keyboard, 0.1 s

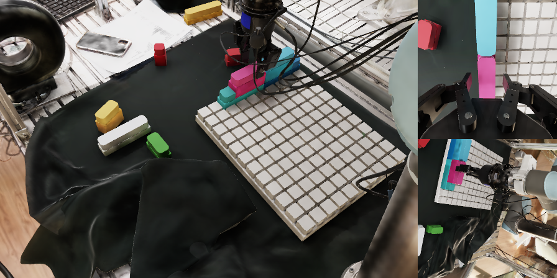R 113 594 661, 0 100 -1, 57 -1 -82, 57. Camera 716, 1 80 60, 100 -2 0

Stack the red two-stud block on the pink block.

> r6 x1
